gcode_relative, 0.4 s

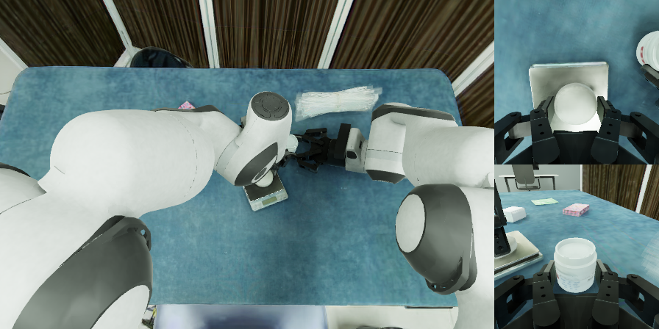R 614 -86 22, 20 93 -31, 98 -21 0, 45. L 512 -9 43, -1 -1 -100, 44 -90 0, 51. Camera 198 3 850, 39 4 -92, 11 -99 0

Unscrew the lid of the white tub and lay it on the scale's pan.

T1 G91 G1 X0.0 Y0.0 Z0.0 A0.0 B0.0 C0.0 S5.3
T2 G91 G1 X0.3 Y-0.2 Z0.1 A-0.1 B-0.1 C0.0 S77.9
